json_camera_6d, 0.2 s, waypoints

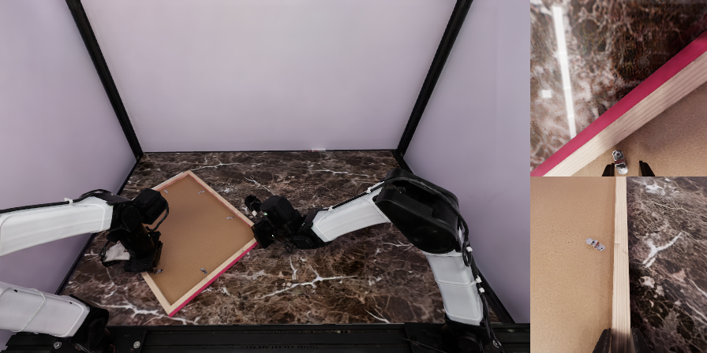R -28 159 796, -54 10 84, 71 -48 52, 14. L -301 244 689, 2 73 68, -8 -68 73, 16. Camera 671, -1 -75 -66
{"right": {"position": [-0.028, 0.159, 0.796], "rotation": [-0.451, -0.872, -0.190, 0.710, -0.479, 0.516], "gripper": 0.014}, "left": {"position": [-0.301, 0.244, 0.689], "rotation": [-0.997, 0.071, -0.041, -0.079, -0.682, 0.727], "gripper": 0.016}}

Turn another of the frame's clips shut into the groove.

{"right": {"position": [-0.027, 0.159, 0.796], "rotation": [-0.451, -0.872, -0.190, 0.710, -0.480, 0.516], "gripper": 0.000}, "left": {"position": [-0.301, 0.254, 0.693], "rotation": [-0.998, 0.048, -0.049, -0.068, -0.644, 0.762], "gripper": 0.017}}
